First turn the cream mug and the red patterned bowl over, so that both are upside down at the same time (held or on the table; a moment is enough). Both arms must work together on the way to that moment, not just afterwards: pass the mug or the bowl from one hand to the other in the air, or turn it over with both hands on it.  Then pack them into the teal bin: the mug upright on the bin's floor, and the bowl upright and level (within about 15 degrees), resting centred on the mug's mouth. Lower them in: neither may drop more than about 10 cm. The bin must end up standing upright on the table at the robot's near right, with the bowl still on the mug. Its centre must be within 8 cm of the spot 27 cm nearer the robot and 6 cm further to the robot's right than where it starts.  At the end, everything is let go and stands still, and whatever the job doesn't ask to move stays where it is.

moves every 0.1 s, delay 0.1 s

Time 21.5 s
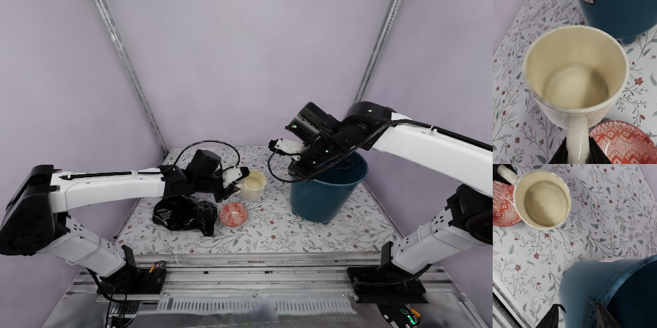C540 R533594352475585547550469581034 L488621360560565546533532411016

R461506527503485503500
R461508531503485503500
R462508531503485503500
R464508530504485504500
R473503523503488504500
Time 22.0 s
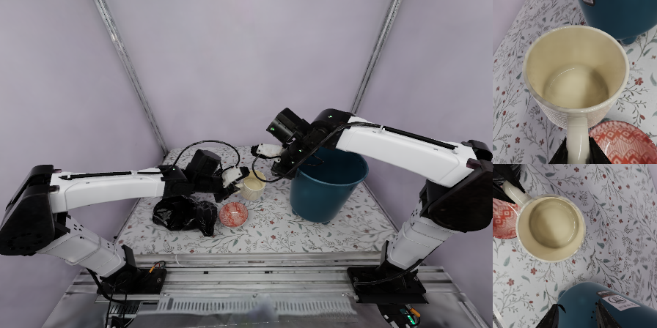C540 R521602361472585544536467587034 L488621360560565546533532411016

R476500519503489505500
R478497518503491505500
R479498518503491505500
R481500518503492504500
R483500516502493504500
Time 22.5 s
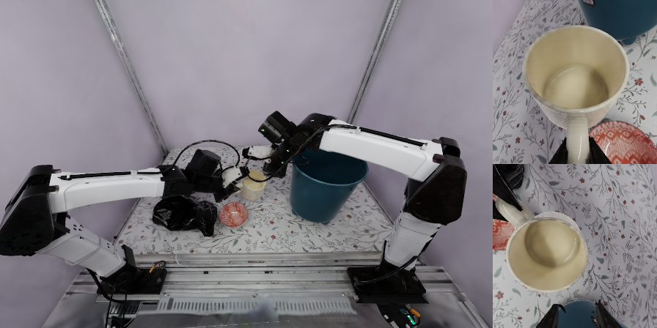C540 R515606366469585542528466590034 L488621360560565547533532412016

R486496514502494505500
R486494513502494505500
R487495512502494505500
R487496512502494505500
R487498512502495505500
